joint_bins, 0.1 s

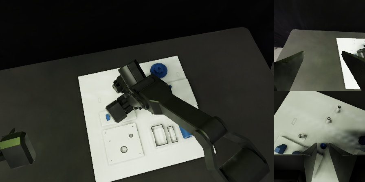R joints 21 123 88 -26 -2 -3, 476 -65 27, 43 19 -88, 41 -91 0, 26. L joints 0 69 73 -44 0 -1, 347 252 281, 77 0 -64, 1 -100 1, 85. Camera 150 0 760, 43 -12 -90, -26 -97 1

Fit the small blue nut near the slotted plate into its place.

128 128 128 128 127 127 0 128 128 128 128 128 128 253
